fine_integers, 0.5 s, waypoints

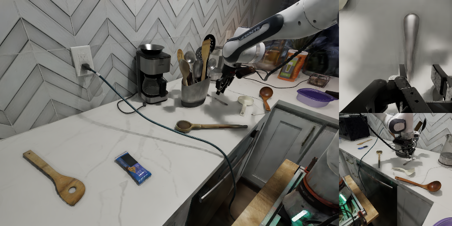R 564 -178 63, 14 1 -99, -2 100 1, 34. Camera 77 617 468, 64 -55 -54, -62 -78 6
56439,-17828,6260,-345,30033,138,3353

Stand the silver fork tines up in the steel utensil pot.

57784,-18386,1060,-774,30063,16,3413
